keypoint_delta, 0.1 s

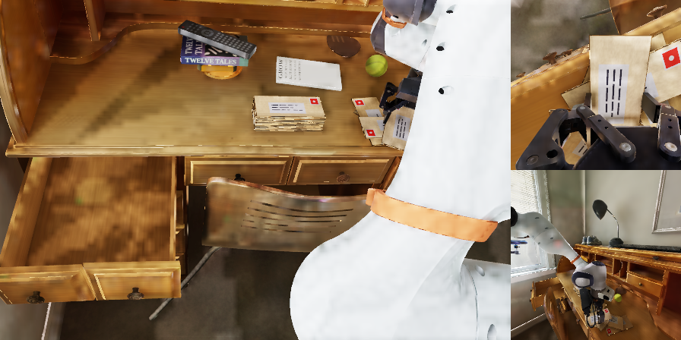R 434 694 765, -1 100 4, -95 -2 31, 69. Camera 713, 9 76 64, 99 -11 0

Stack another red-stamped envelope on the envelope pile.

R501500501472499508527500490
